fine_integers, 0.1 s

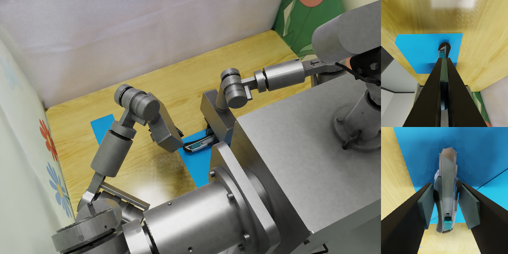R 361 -4 37, 0 12 -99, -100 -1 0, 33. L 364 121 129, -1 -42 -91, 100 -1 0, 0. Camera -123 306 992, 49 -23 -84, -43 -90 0
36090,-427,3718,-21701,21518,1270,3301,36400,12086,12896,19940,19698,-4425,0

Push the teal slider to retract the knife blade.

36102,-542,2316,-21679,21491,1303,0,37140,15113,13977,20315,20121,-3817,0
